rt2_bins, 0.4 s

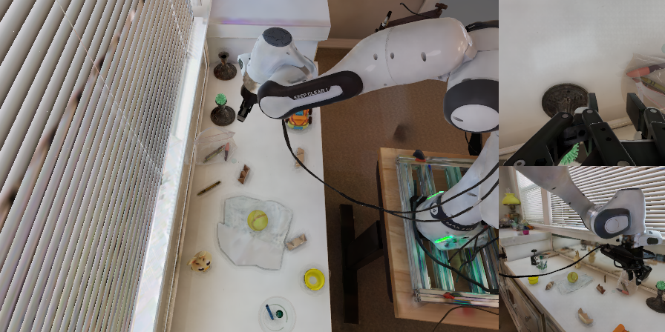R 656 -256 128, 26 -3 -97, 27 96 4, 36. Camera 580 365 989, 4 -45 -89, -100 -9 0

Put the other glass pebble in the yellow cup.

0 121 171 111 132 143 97 151
